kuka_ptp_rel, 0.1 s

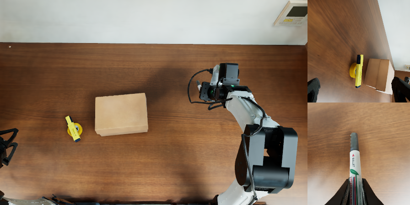R joints -3 107 70 -23 -12 8, 452 -240 77, 50 18 -85, -9 -96 -26, 14. L joints 68 97 56 -53 60 20, 235 446 124, 79 -36 -49, 34 -41 85, 85. Camera 44 -31 835, 43 0 -90, 1 -100 1

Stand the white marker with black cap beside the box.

R: PTP_REL {A1 0.98, A2 0.67, A3 2.96, A4 -4.53, A5 0.24, A6 3.57}
R: GRIP(0.0)
L: GRIP(85.4)
